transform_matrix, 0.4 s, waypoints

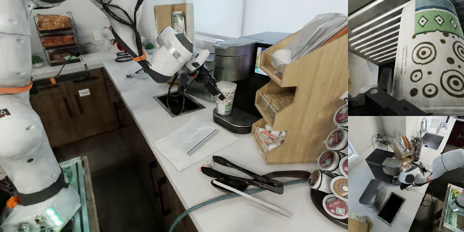R 690 76 123, 58 -34 -74, 50 86 0, 88. Camera 194 -549 479, 34 80 -49, 90 -43 -8
matrix: -0.641 0.504 0.579 0.690 0.373 0.864 -0.339 0.076 -0.671 -0.002 -0.742 0.123; gripper: 0.088

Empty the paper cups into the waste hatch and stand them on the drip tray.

matrix: -0.639 0.505 0.579 0.680 0.373 0.863 -0.342 0.079 -0.673 -0.002 -0.740 0.125
